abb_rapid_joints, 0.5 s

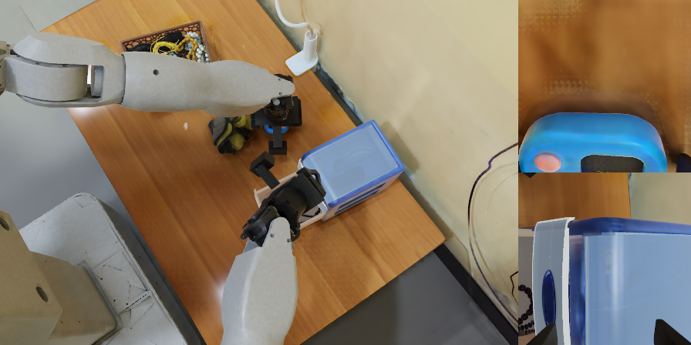R joints -22 -41 54 99 22 -35 24, 587 -95 187, 65 28 -70, 75 -11 65, 49. L joints 43 12 -64 -40 -51 -1 64, 660 110 14, 7 12 -99, -84 55 1, 75. Camera 376 -255 1089, 15 25 -96, 82 -58 -2
T_ROB_R: MoveAbsJ [-22.3,-40.5,54.1,99.4,22.2,-34.7,24.3], vmax, fine, tool0;
T_ROB_R: g_MoveTo 48.9;
T_ROB_L: MoveAbsJ [43.1,11.8,-64.4,-40.3,-51.1,-1.5,63.6], vmax, fine, tool0;
T_ROB_L: g_MoveTo 74.7;

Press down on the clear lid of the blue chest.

T_ROB_R: MoveAbsJ [-34.0,-36.0,51.7,84.4,13.9,-24.9,39.7], vmax, fine, tool0;
T_ROB_R: g_MoveTo 49.7;
T_ROB_L: MoveAbsJ [43.1,11.9,-64.4,-40.4,-51.1,-1.5,63.6], vmax, fine, tool0;
T_ROB_L: g_MoveTo 53.6;
